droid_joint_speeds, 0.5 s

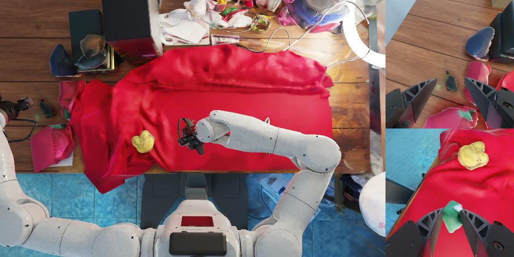R joints -9 -56 -13 -107 35 34 47, 287 42 90, -20 41 -89, 91 42 -1, 29. L joints 14 -8 -8 -53 -74 56 -20, 427 690 167, 41 13 -90, 31 -95 0, 70. Camera 302 5 1123, 3 1 -100, 1 -100 -1

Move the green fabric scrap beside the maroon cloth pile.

[-0.24, -0.10, -0.13, 0.23, -0.14, -0.18, -0.15, 1.00, 0.00, 0.00, 0.00, 0.00, 0.00, 0.00, 0.00, 0.22]
